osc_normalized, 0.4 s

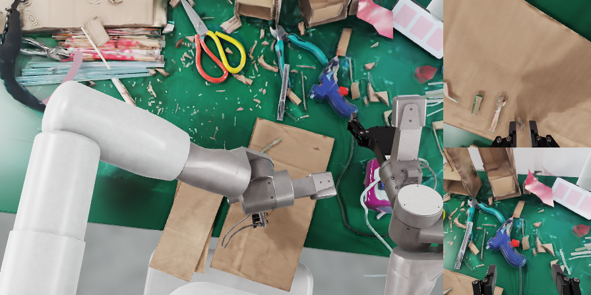R 462 -224 176, 79 14 -59, 17 -99 -1, 70. L 281 -25 21, 0 0 -100, -94 -35 0, 15. Camera 110 18 1125, 26 4 -97, 15 -99 0

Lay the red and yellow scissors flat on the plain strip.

[0.000, 0.000, 0.000, 0.000, 0.000, 0.000, -1.00, 0.102, 0.063, 0.176, -0.088, -0.133, 0.204, 0.58]
